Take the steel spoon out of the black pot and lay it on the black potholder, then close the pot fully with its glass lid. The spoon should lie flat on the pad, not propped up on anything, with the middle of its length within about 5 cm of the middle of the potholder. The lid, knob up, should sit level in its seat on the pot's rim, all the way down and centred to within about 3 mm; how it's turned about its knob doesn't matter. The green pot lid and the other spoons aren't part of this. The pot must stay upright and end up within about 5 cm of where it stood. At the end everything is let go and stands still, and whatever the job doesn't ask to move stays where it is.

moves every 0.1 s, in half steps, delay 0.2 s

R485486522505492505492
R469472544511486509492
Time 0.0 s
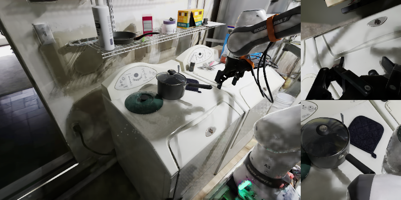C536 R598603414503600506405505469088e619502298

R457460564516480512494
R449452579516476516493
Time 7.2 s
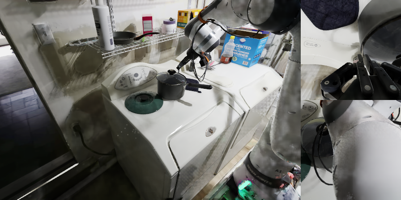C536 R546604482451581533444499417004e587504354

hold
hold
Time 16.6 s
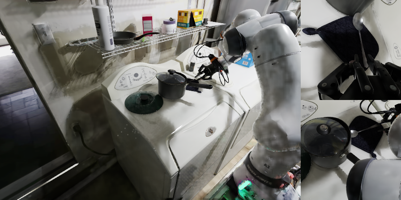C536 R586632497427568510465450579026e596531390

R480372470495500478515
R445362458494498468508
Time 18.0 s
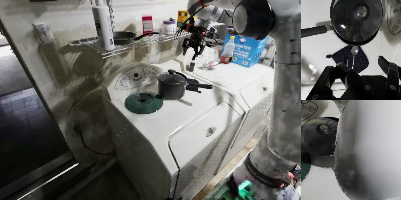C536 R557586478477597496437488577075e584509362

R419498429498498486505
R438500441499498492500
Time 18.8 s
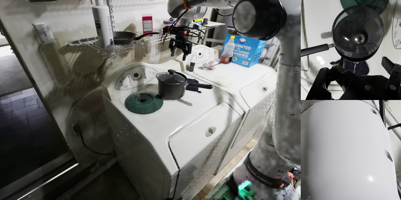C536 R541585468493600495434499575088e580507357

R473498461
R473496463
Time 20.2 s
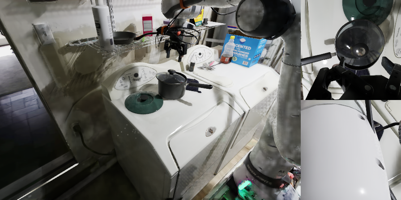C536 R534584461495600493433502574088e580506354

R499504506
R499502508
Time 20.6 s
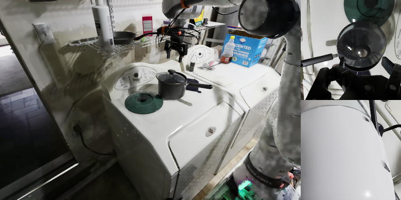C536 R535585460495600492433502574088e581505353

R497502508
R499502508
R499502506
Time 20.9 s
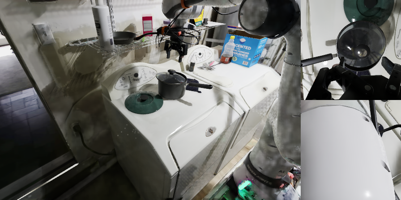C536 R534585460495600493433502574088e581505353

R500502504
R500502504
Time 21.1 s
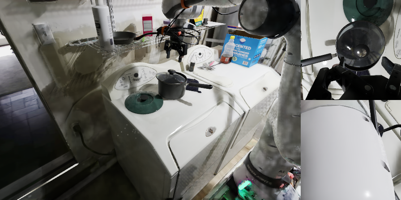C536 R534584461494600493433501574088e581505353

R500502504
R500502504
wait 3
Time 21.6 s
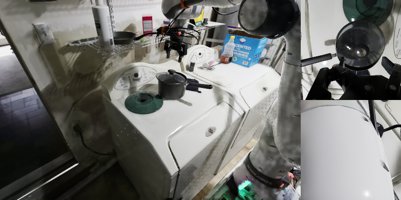C536 R534585461495600493433502574088e581506353

hold
hold
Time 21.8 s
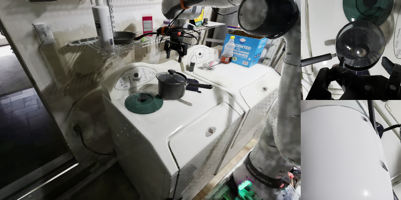C536 R534585461495600493433502574088e580506353

R501528508499502504500
R501552510497502508500
R499556510495500509500
R494564503495498511492
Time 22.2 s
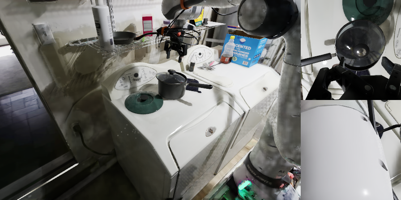C536 R535587462495600494434501575088e580506354

R490560499496496513492
R485554496496496515494
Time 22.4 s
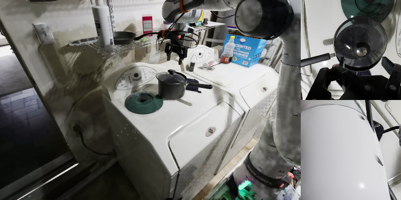C536 R536591463495600493435502576086e579507355

R487542494496496513500
R489534493497496512500
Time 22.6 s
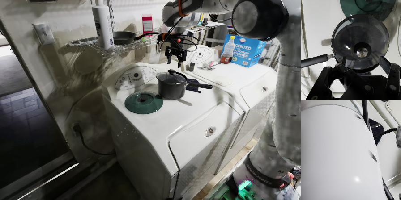C536 R535596463493599492435502576080e578508356

R489528491497496510500
R487524490497496510500
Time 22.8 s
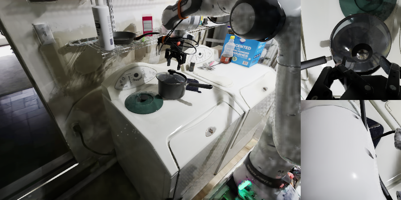C536 R535598464493599492435501576080e578508357

R487524490497494510500
R487524490499494508500
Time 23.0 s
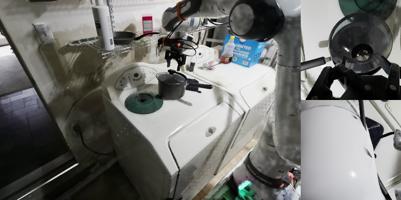C536 R535600463492599492435501576080e577508357

R489520491499496508500
R491518491499496508493
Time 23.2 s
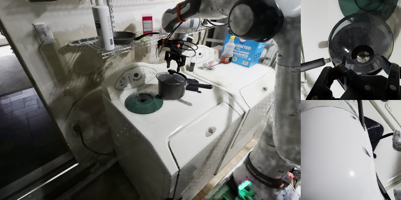C536 R535601463492599492435501576080e577509357

R491514491497496508493
R491512491497496508491
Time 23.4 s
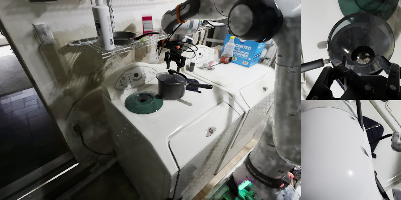C536 R535603463492599492435501576078e577509357

R491510491497496508500
R491508491499496510494
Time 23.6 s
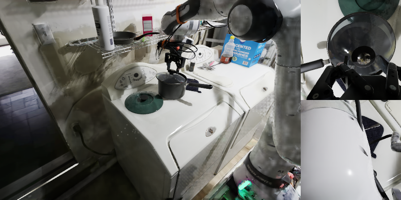C536 R535603463492599492435501576072e577509357

R491506491499496510500
R491504491499496510500
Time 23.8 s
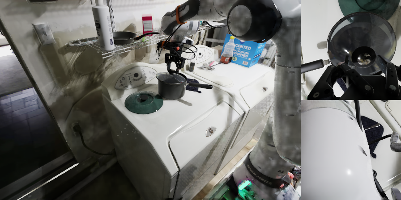C536 R535604463492599492435501576068e577509357

R491502489497496508500
R491502489497496508500
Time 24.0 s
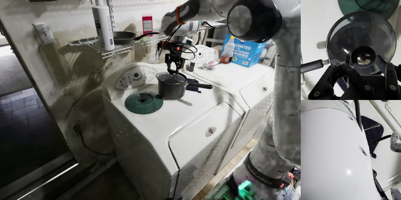C536 R535604463492599492435501576066e577509357

R493500491497496508500
R495500493499496506500
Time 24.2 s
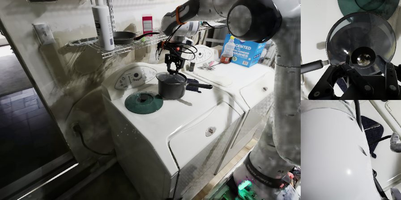C536 R534604463491599492434500575066e577509357

R499498494
R500496496
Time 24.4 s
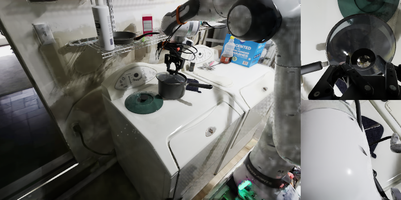C536 R534605463489599491434500575066e577509357

R500496496
R500496496500500500460
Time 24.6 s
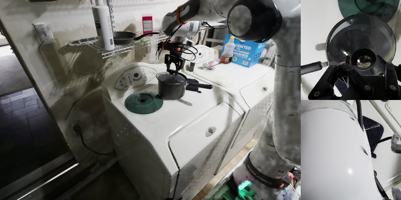C536 R534605462489599491433499574066e577509357

R500496498500500500460
R500498500500502500460
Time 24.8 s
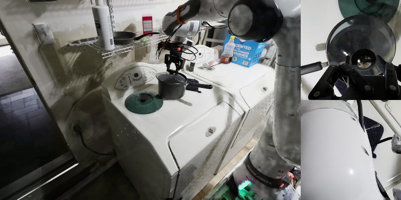C536 R533604462488599491433499574063e577509357

R502500500500502498460
R502500500500502498460
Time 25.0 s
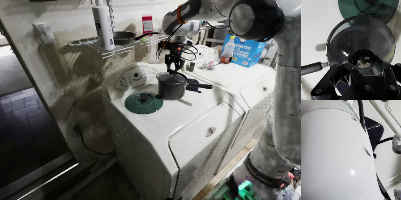C536 R533604462488599491433499574055e577508357

R502500500500502498460
hold
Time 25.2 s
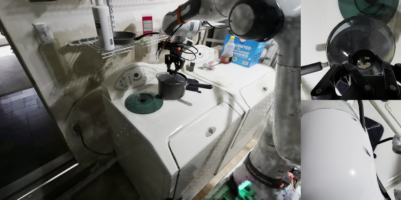C536 R533604462488599491433499574055e577508357

hold
hold
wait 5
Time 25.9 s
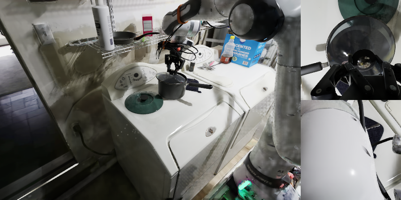C536 R533604462488599491433499575055e577508357

R502488500502500498490
R502476502503500496490
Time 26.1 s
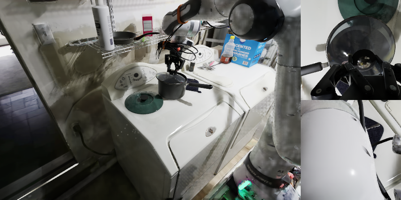C536 R533604462488599491434499575055e577508357

R504464501505498493490
R502452502507498491490
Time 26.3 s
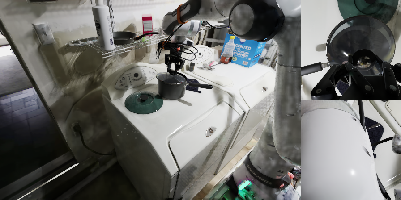C536 R534604462489599491434499575055e577508357

R503446506509498489490
R505444507510498487490
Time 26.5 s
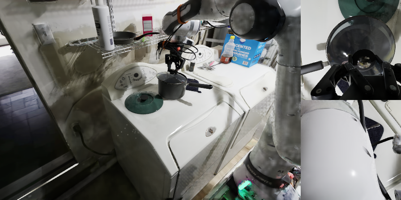C536 R534603462491599492434500575055e578508356

R507456511510498487490
R510468513510498487490
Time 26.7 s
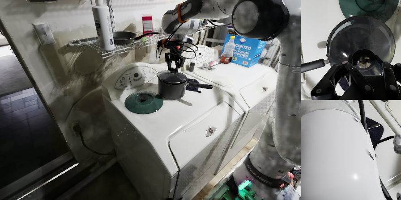C536 R535600462494600495434500575055e579507355

R507484511507498491490
R503494512505498495490
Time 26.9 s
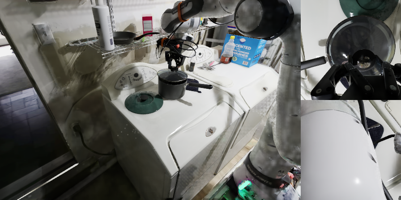C536 R535598463497600497434500575055e579507354

R501496510
R501502512
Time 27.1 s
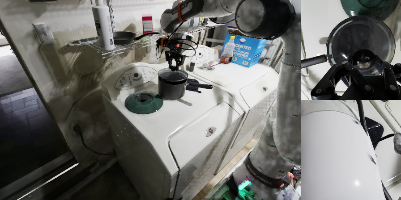C536 R536598463498600497434501575055e579506354

R501508512
R501506512
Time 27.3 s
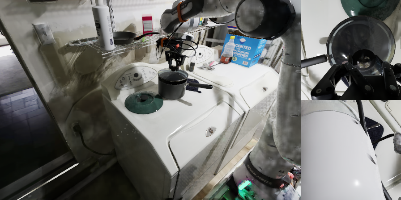C536 R536598463498600497434501575055e579506354

R499502512
R497498512
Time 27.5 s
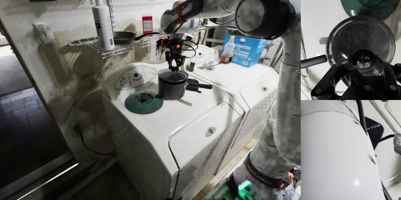C536 R536599463498600497434501575055e579506354

R497496512
R498494514
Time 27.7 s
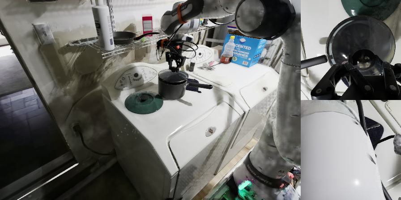C536 R536600462498600497434501575055e579506354

R497494512
R497494512
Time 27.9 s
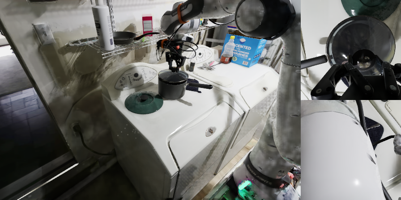C536 R536600463498600498434501575055e579506354

R499496510
R499498508
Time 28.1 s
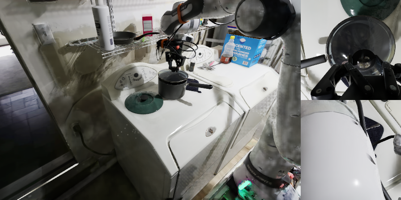C536 R536599463498600499434500575055e579506354

R501498506
R501498506
